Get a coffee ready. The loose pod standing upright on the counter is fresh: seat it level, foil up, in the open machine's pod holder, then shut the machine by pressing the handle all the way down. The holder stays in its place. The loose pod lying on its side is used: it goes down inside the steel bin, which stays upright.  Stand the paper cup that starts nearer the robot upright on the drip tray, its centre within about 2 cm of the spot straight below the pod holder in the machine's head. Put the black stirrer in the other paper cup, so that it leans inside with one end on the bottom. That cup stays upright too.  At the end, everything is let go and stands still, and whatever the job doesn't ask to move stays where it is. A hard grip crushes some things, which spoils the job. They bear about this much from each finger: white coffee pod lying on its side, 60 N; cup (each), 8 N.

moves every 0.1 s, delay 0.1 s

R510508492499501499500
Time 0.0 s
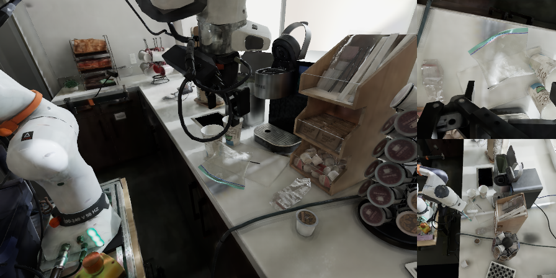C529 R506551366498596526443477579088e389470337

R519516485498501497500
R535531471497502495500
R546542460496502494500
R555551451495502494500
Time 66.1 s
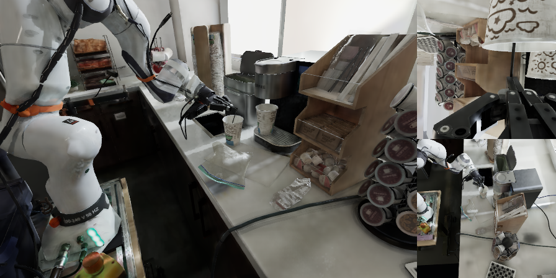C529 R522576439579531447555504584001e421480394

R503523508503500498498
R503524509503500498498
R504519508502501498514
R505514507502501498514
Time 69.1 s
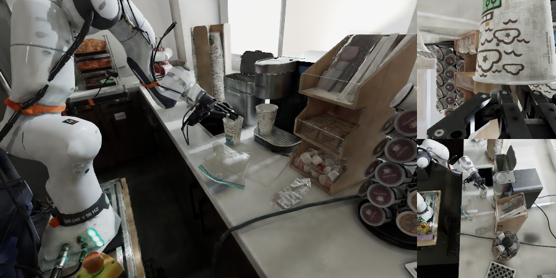C529 R522582441579531447556501583016e422483398

R481446512499499501510
R474448514498500500531
R471455515498500500524
R478473510497501500522
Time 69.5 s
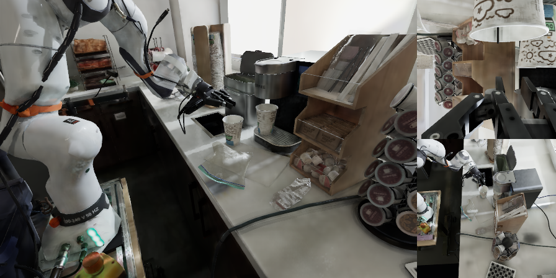C529 R519569445579533449555500584032e419479393

R487486504497501499513
R494495500496501499500
R497498499496502499500
R498498499496501499500
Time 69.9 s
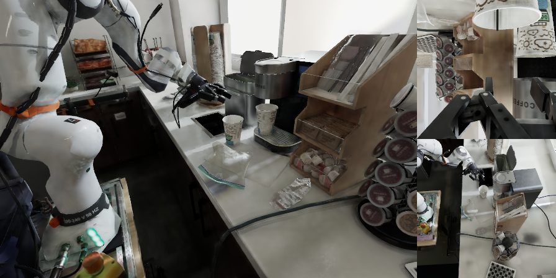C529 R515565447579533449554499584050e417477390

R498497500497501499500
R498498501
R499499502
R499500503
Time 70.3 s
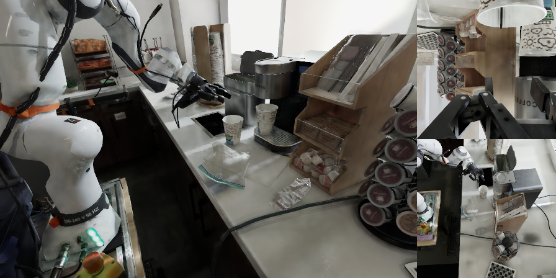C529 R514564446579532448555501584050e417477390

R501500503
R501500503
R502500502
R502499502
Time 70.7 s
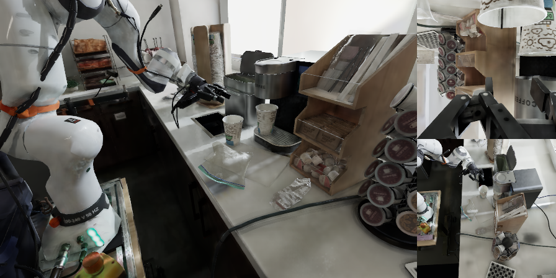C529 R514564446579531448555501584050e417477391

hold
hold
hold
hold
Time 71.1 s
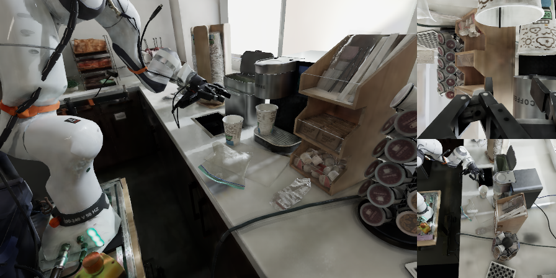C529 R514564447579531448555501584050e417477391

hold
hold
hold
hold
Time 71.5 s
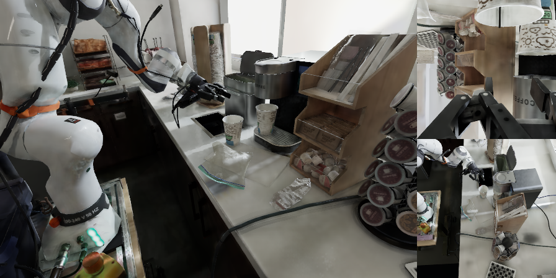C529 R514564447579531448555501584050e417477391

hold
hold
hold
hold
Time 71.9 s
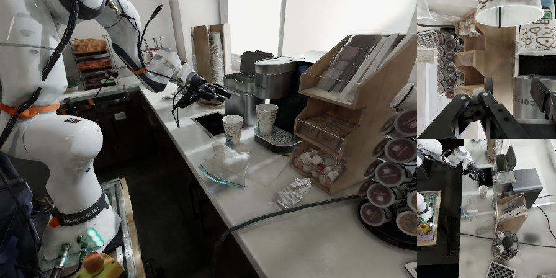C529 R514564447579531447555501584050e417477391

hold
hold
hold
hold
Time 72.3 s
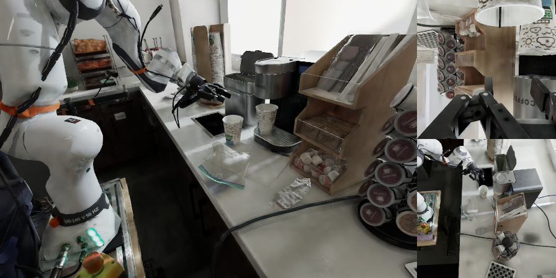C529 R514564447579531447555501584050e417477391

done
